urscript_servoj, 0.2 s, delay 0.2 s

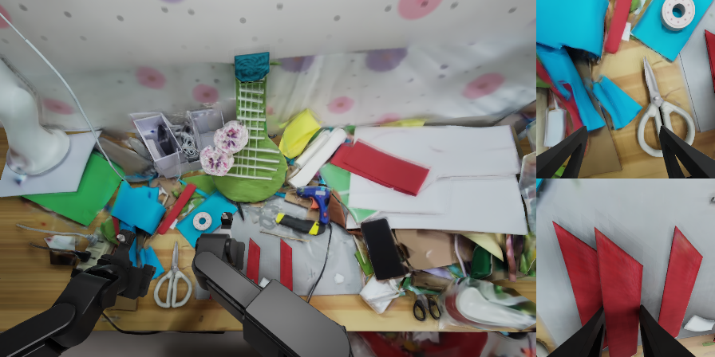R joints -63 -4 89 -46 -83 -55 69, 525 8 26, -1 -8 -100, -5 -99 8, 32. L joints 66 -44 -90 97 83 40 -46, 498 218 100, 40 -9 -91, -24 -97 0, 69. Camera 384 -88 836, 43 -1 -90, 0 -100 1
servoj([-1.1082, -0.0734, 1.5536, -0.8065, -1.4462, -0.9639, 1.2103]) # right
rq_move(174) # right
servoj([1.1437, -0.7757, -1.5763, 1.6976, 1.4419, 0.7027, -0.8115]) # left
rq_move(78) # left

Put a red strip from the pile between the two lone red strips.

servoj([-1.1066, -0.0346, 1.5441, -0.8671, -1.4517, -0.9798, 1.2054]) # right
rq_move(190) # right
rq_move(77) # left
